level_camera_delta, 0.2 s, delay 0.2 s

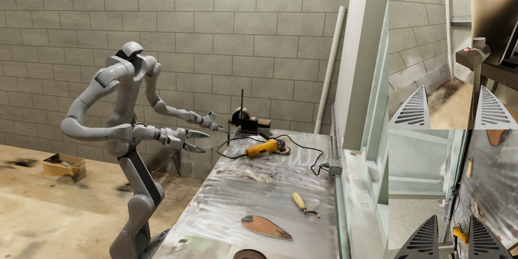R 57 657 1591, 95 26 17, -25 96 -9, 73. L 247 937 2552, 80 46 39, 41 5 -91, 118. Camera 911, 0 34 94, 100 0 0

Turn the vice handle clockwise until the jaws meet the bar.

R500500500500500500501 L513495547499487498501
